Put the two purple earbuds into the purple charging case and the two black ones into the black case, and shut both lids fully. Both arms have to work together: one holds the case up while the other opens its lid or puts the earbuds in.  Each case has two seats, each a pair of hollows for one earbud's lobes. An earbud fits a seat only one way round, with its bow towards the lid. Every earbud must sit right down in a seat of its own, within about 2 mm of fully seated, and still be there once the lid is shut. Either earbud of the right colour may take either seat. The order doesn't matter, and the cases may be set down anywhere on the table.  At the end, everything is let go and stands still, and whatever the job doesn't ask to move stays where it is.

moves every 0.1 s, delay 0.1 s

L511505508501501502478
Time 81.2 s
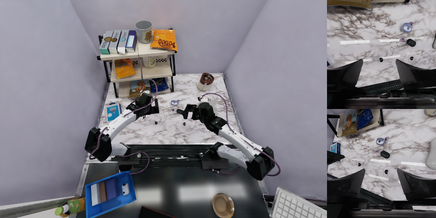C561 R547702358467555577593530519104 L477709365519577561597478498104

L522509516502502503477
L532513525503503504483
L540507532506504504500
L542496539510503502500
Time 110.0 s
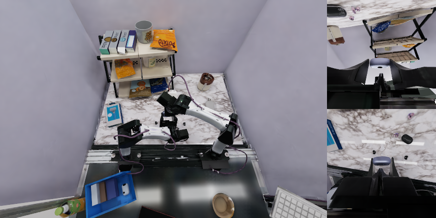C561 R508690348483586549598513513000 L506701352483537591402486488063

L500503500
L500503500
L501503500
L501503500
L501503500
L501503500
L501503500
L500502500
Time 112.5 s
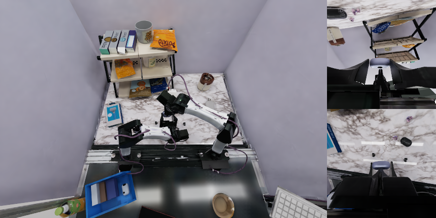C561 R508692353484585550599512511000 L506702352483538591402485488063

R494503514
R494504512
R495505513
R495506513 L501498500
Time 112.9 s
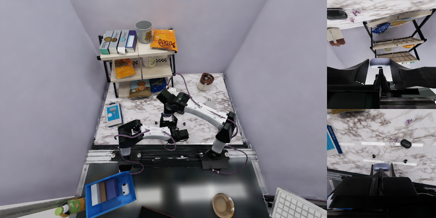C561 R507691355484585551599512512000 L506703352483539591402485488063

R495506512 L500498500
R494506511 L500497500
R495506508 L501497500
R495506506 L501497500
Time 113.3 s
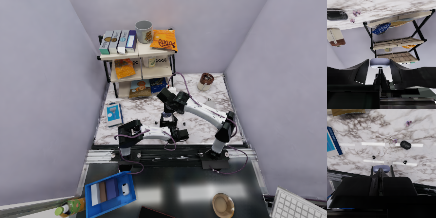C561 R507691356484584551599512512000 L506703352483539590402485488063

R495505506 L501497501
R495506506 L501497501
R496506505 L501497501
R497505502 L501497501
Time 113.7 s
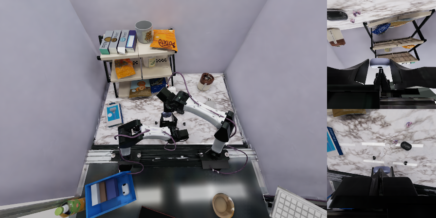C561 R506692357483584551598512512000 L506703352483539590402485488063

R499502499 L501497501
R500501497 L501497500
R500501497 L501498500
R500501497 L500498501
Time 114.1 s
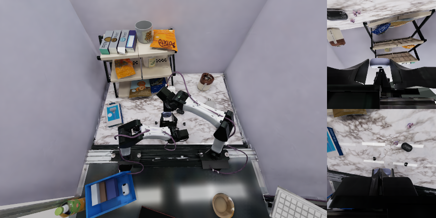C561 R506693359482584551598513513000 L506703352483539590402485488063

R500501497 L500498501
R500501497 L500498500
R500501497 L500498500
R501501498 L500498500
R501501499 L500498500
R502501499 L500498500
R501501498 L500498500
R501501498
R501501499
R502501499
R502501499
R501502499
R501502499
R503495495
R504487491
R506485484
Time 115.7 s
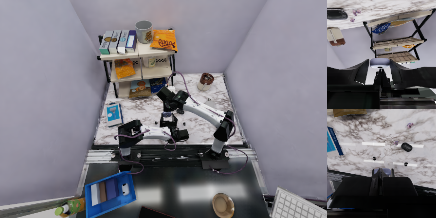C561 R506692358482584551598513513000 L506702352483538591402485488063

R506485478
R506488478 L499503501
R505490477 L500503501
R505494476 L500504500
